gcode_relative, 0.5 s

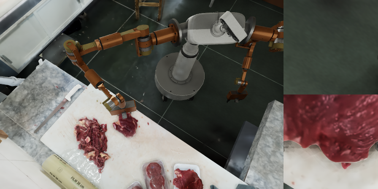R 614 -559 18, 0 -1 -100, 16 -99 1, 73. L 377 462 -520, 24 -1 -97, -1 -100 1, 84. Base. Head -47 40. Camera 948 -458 1141, -38 1 -93, 4 100 0

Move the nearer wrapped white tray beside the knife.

T1 G91 G1 X1.5 Y-0.4 Z11.5 A0.1 B0.0 C0.2 S84.0
T2 G91 G1 X0.0 Y0.0 Z0.0 A0.0 B0.0 C0.0 S83.8
